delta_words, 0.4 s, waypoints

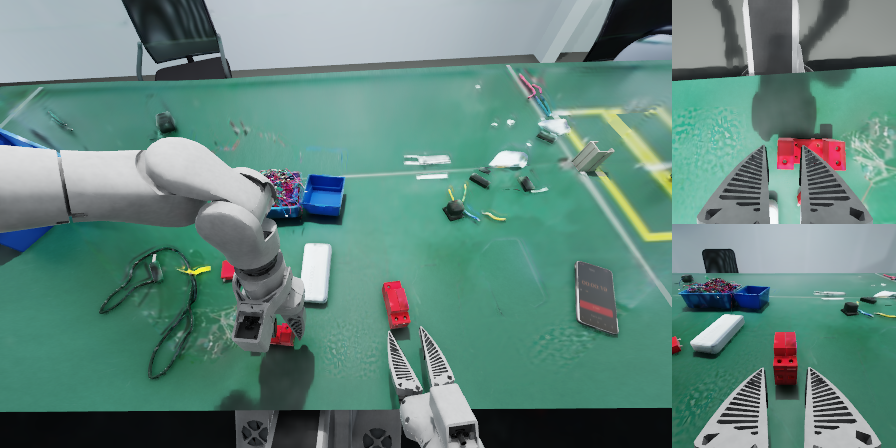R 112 570 90, -11 50 86, 99 0 12, 53. L -129 576 105, -1 98 -22, -100 1 8, 44. Camera 630, -4 85 53, 100 5 0

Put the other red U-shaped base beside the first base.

R right 0 open 1 L left 2 down 9 tipaway 0 close 2
